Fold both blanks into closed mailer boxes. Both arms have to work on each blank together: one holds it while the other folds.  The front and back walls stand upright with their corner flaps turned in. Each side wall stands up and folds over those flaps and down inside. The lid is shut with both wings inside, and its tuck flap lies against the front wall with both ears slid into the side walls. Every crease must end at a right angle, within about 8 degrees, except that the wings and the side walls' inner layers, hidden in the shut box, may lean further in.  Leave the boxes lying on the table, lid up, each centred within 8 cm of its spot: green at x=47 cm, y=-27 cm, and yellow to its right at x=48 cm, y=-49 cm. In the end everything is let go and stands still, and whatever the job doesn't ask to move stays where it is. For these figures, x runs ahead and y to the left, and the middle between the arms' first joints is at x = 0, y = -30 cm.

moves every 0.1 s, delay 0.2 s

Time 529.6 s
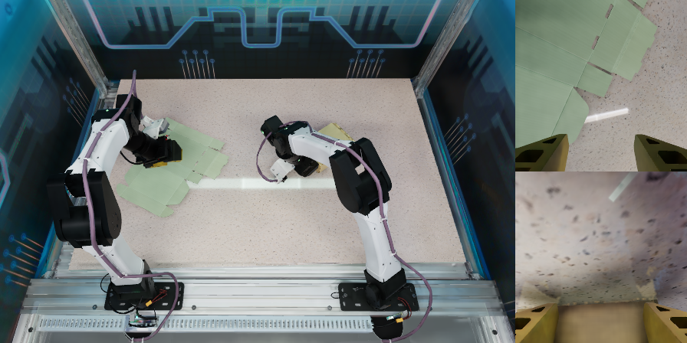C561 R542735396537586534443493582056 L441711377543589517590456500044

R500492528505498507500
R496493521505499506500
R494492518505499506500
R488490511505500506500
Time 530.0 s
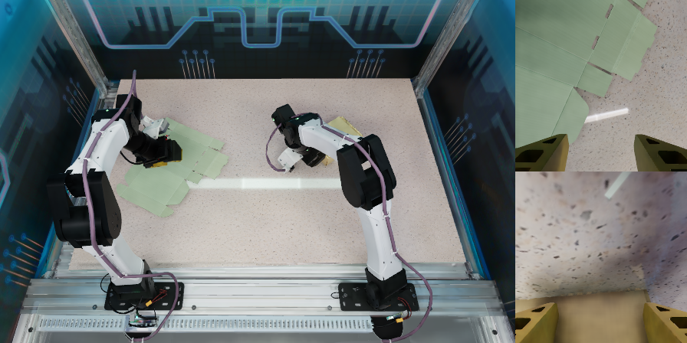C561 R545734401537586535442492581056 L441711377543589517590456500044

R481488503504501506500
R478475499502504509500
R476463495500507511500
R475452498500509513500
R476448498500509514500
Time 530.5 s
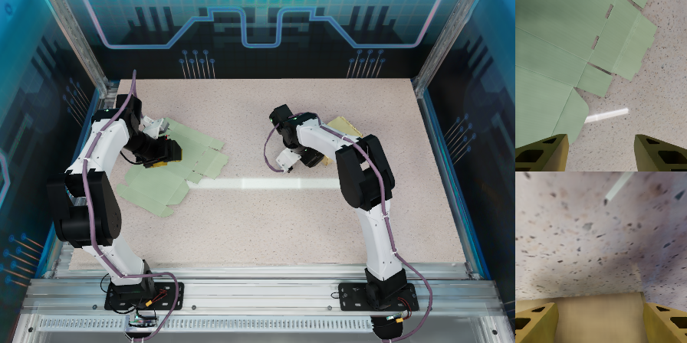C561 R542731400535587533443492582056 L440711377543589517590456500044

R484464497500507511500
R490481495499505508500
R495494494498504505500
R495493498500503505500
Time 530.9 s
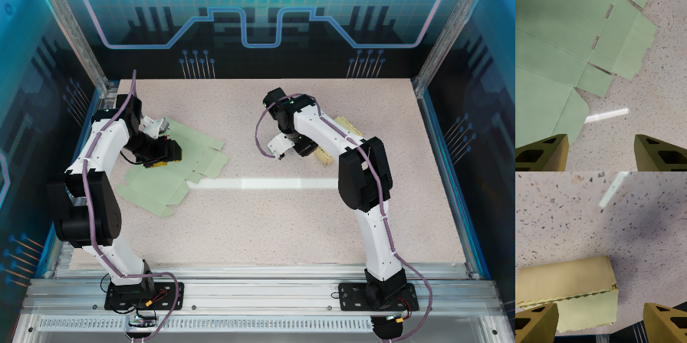C561 R537719400530590532448487585056 L440711377543589517590456500044

R493493502501503506500
R492492504502502506500
R493492504502502506500
R495495503502501504500
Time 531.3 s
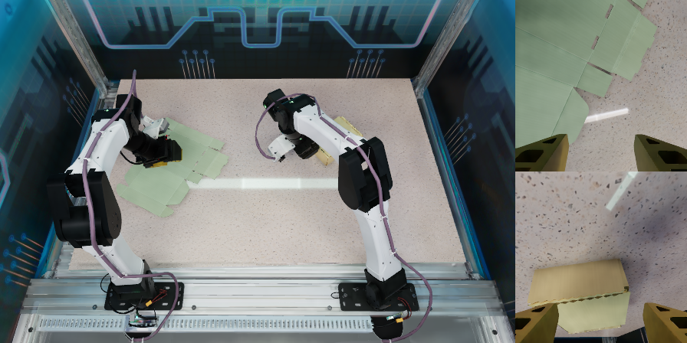C561 R537719399530591530450488586056 L440711377543589517590456500044

R498498502
R499497502
R500497502
R500497502
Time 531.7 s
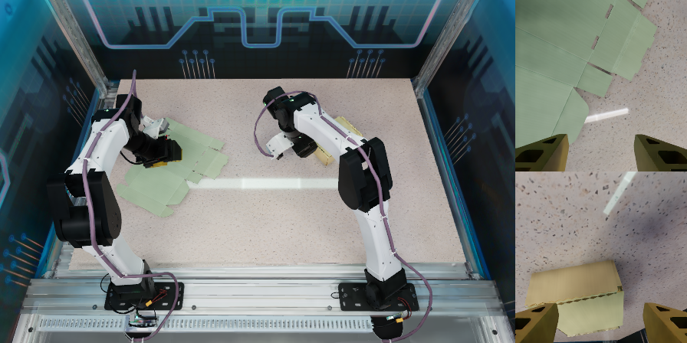C561 R536719399528591530451486586056 L440711377543589517590456500044

R500497503
R500497503
R500497502
R500497502
R500497502
R500497501
R493495499504510507475
R484492497507521514475
R474490495510531522487
R466486494512537528500
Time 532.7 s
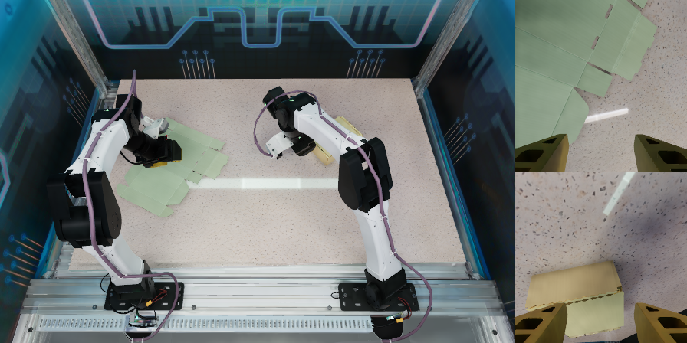C561 R535719399527592530458483589032 L440711377543589517590456500044

R459484494512543533500
R456483494512548537500
R453485494510552540500
R450487493508555542500
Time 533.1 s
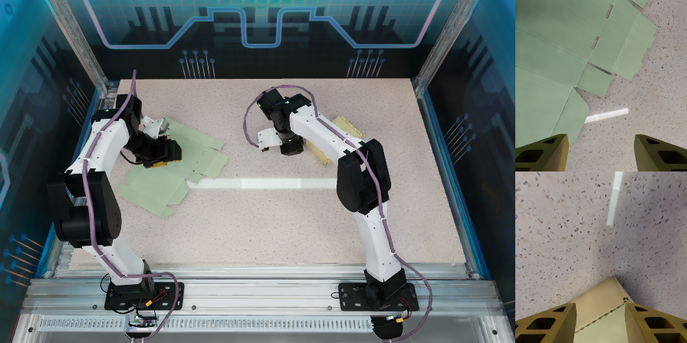C561 R526717396515594532500468595031 L440711377543589517590456500044

R448491492503556544500
R448495490499557545500
R449499490495558545500
R449501489492558545500
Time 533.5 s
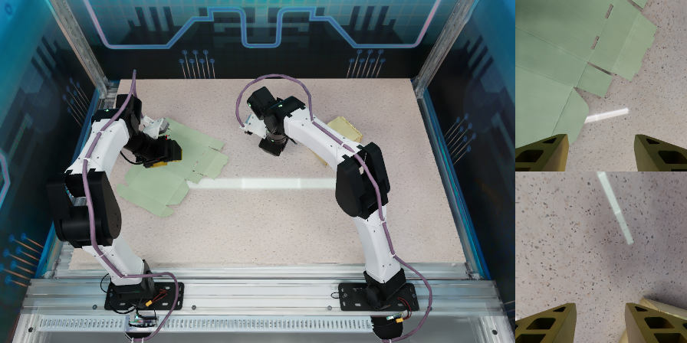C561 R513715395499593535552470580031 L440711377543589517590456500044

R448501490489556545500
R448501491487554544500
R449500493485551542500
R451501494483548540500
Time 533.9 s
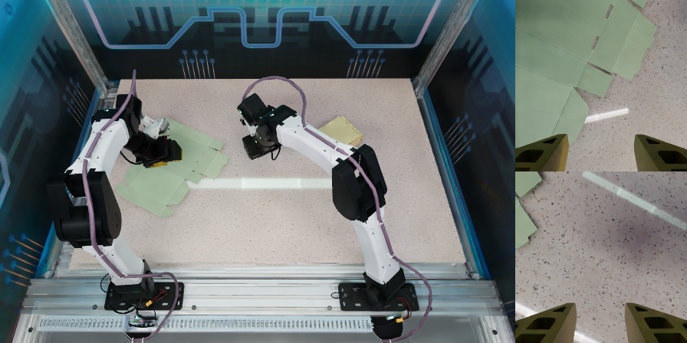C561 R500718391482592534592504539031 L440711377543589517590456500044

R454506493482543537500
R457511493480539533500
R462515493481532528500
R465518495483527524500
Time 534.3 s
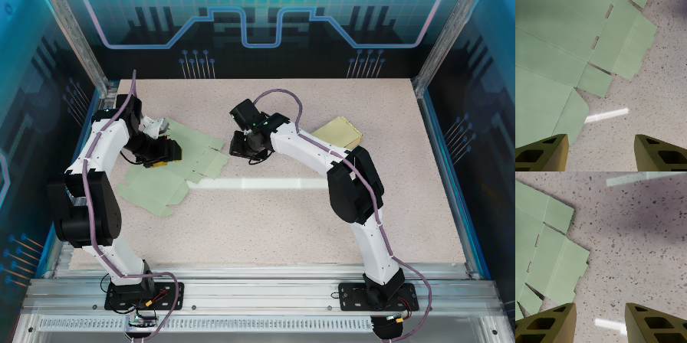C561 R487718389465587534591540491031 L440711377543589517590456500044

R473532497487517515500
R479543499491509507500
R486540500494504503500
R491531499497501501500
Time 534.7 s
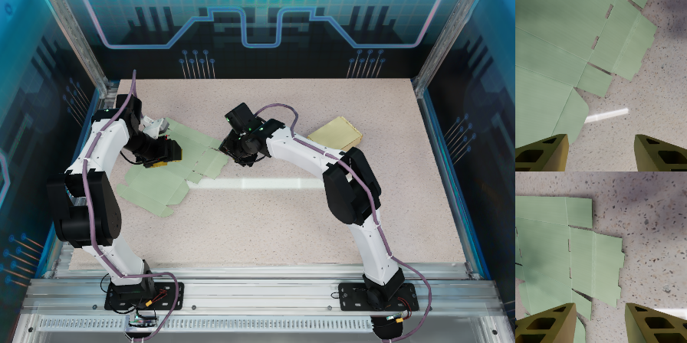C561 R478720388455583533574556462031 L440711377543589518590456500044

R493519498
R494515498
R495516497
R496516496
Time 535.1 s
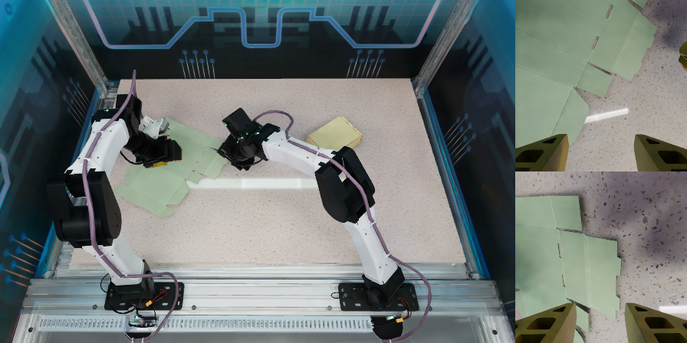C561 R477724389454583533573556460031 L440711377543589518590456500044

R496515497
R497513498
R499509499
R500503499
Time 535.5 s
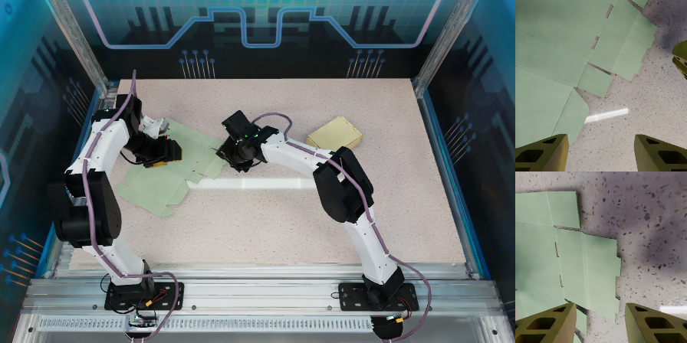C561 R476727388454583532573556460031 L440711377543589518590456500044

R500499500
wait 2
R502485499 L492500512503503499495
R504471497500498500500 L483501524506505498495
R522470491501493499509 L471506539509506497500
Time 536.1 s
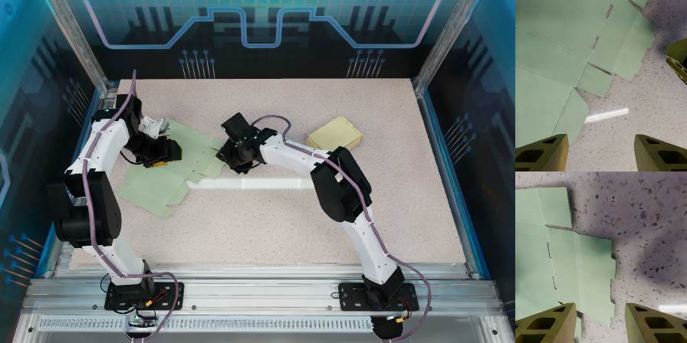C561 R476728388454583531573555460031 L440710377543588518590456500042

R539469486503487499509 L465518545508508496500
R555468480505483499505 L462527550509510496500
R564469484506482499500 L460528556512511496500
R562471486507481499500 L460527559515511496500
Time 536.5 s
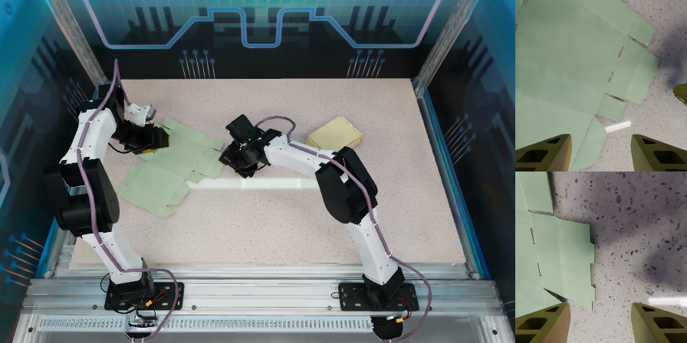C561 R482728383455585525577552463039 L430709389545585526589454495040

R558475484507480499500 L459528560516511497500
R558479479507479499500 L461531557516511497500
R559481475506478498500 L464533554515510498500
R561482475505479498500 L470535545512509498500
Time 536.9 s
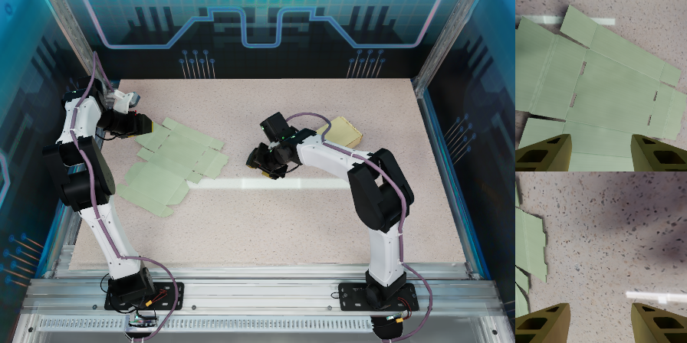C561 R502724378453586521582551476039 L415715409549580535587453484040

R560482476505480498500 L475536538510508499500
R541484481504485499500 L487537522504507499500
R522486486502490499500 L497540509497507500500
R507488490501493500500 L504534500495506499500
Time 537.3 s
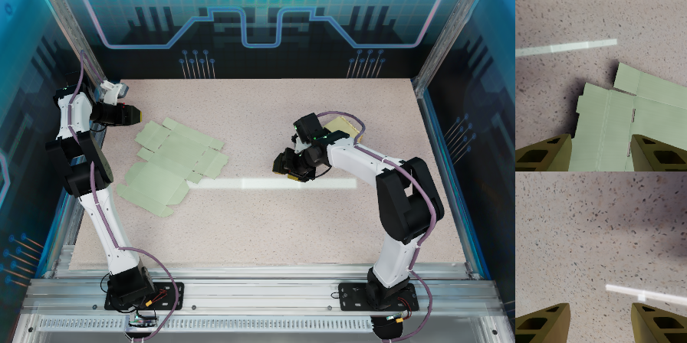C561 R521722373452586517586550490039 L403720424551574544586457473040

R503489491500494501500 L506529496494505499500
R503489492501496501500 L506526493494504498500
R503489492500497500500 L506524494495503498500
R503489493 L506525495495503498500
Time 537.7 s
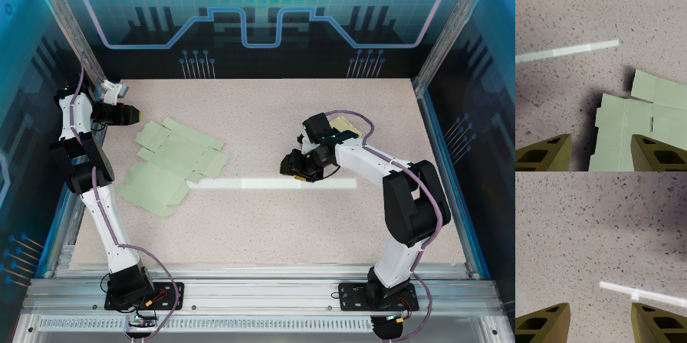C561 R524722372452586516587550494039 L401723427551574543586458470040

R504489493 L506526495495503498500
R503489495 L505524495495502498500
R502490497 L504516495496501499500
R500494499 L503506497
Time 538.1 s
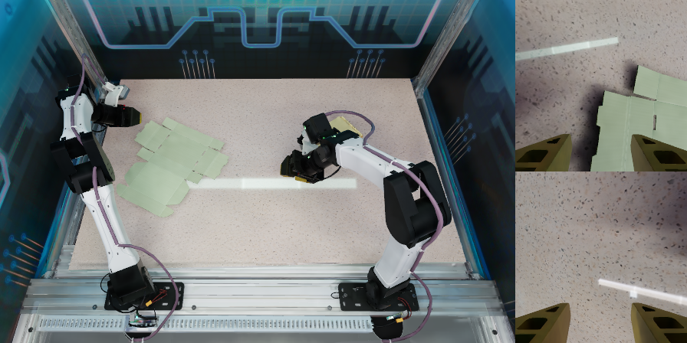C561 R525721370452587514587549495039 L401727427552575541585457469040

R500498500 L502501498
L502501498
R499499502 L502501498
R499499502 L502501498
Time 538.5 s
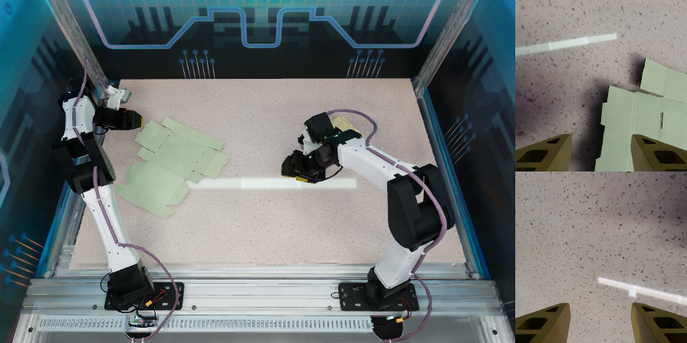C561 R525719369451586514587549497039 L402729426553575540585456470040

R499499502
R499498503 L500498501
R499499502 L500496501
R499499502 L500496501
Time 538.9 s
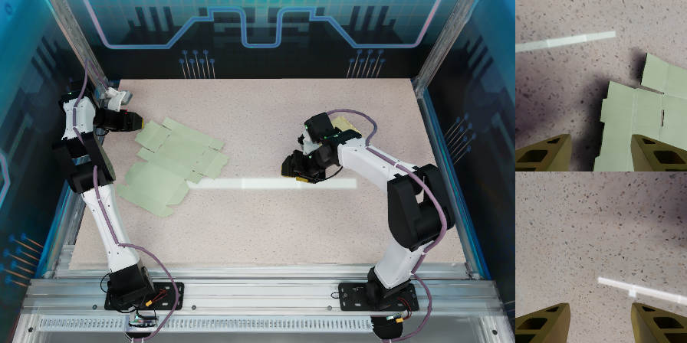C561 R525719369452586514587549497039 L402731425553575538584455471040

R499499502 L500496501
R500499502 L500496501
R500499502 L499496501
R499499502 L499496501
R500499502 L499497501
R500499502 L499496501
L499497501
L499497501
L499497501
L499497501
L502501500501502500500
L506506500501504499500
L508510499501505499500
L511515498500506498500
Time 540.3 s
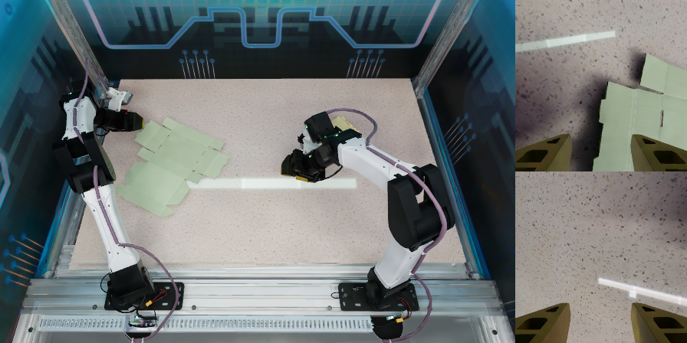C561 R525719370451586514587550497039 L402731425553575538584455470040

L510515498500505498500
L507513499499503498500
L509513497499502497500
L511512496
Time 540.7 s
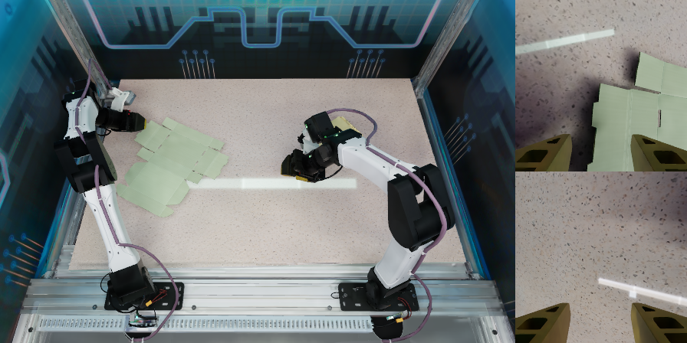C561 R525719370451586514587550497039 L404731425554576537584456467040

L514511493
L516502495
L514495498
L512493500
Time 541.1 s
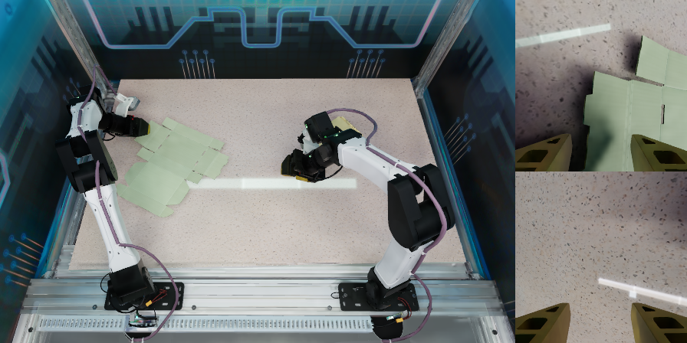C561 R525719370451586514587550497039 L408736422556576534582454467040

L508491502
L506488501
L506487501
L507486501
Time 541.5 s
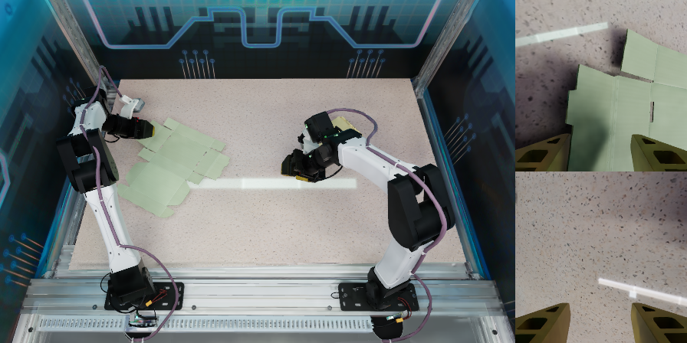C561 R525719370451586514587550497039 L411735421557576533582454466040

L508488501
L508492501
L507496501
L506500500
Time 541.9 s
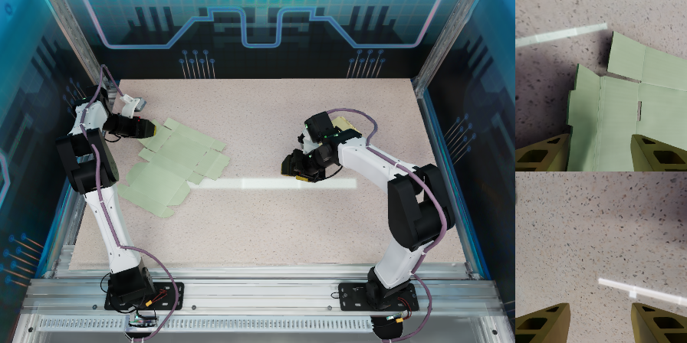C561 R525719370451586514587550497039 L413733420557575533582454465040

L503499501
L501496503
L498494506503499500487
L495495506502499500487
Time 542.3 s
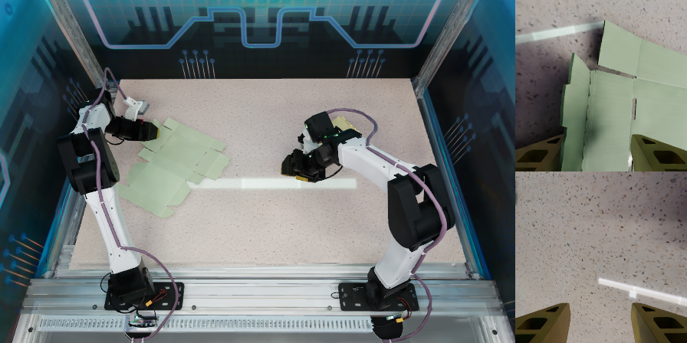C561 R525719370451586514587550497039 L415735418557575533581453466040

L493497506502499500479
L490499507501499500485
L488500508501499500480
L488502509501500500487
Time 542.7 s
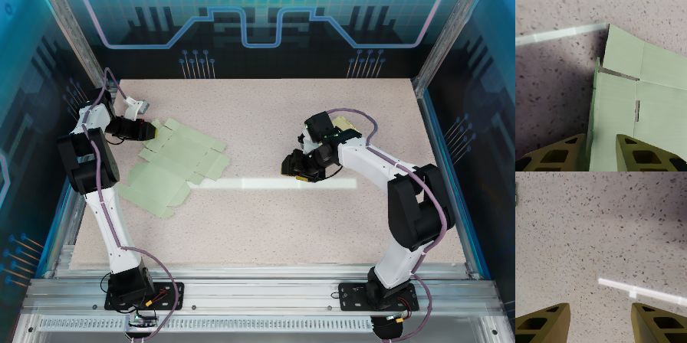C561 R525719370451586514587550497039 L415735419557575534582454465013

L490509504
L492515499497500498500
L493520497496500498500
L494520496495500498500
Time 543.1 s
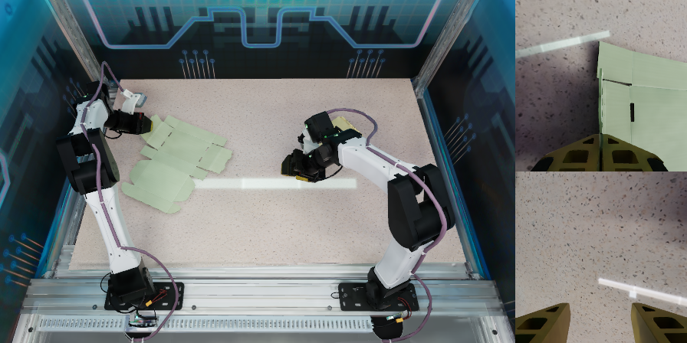C561 R525719370451586514587550497039 L413730423555574538582457463001

L494520496495500498500
L494520496495500498500
L495519496496499498500
L498513496497500498500
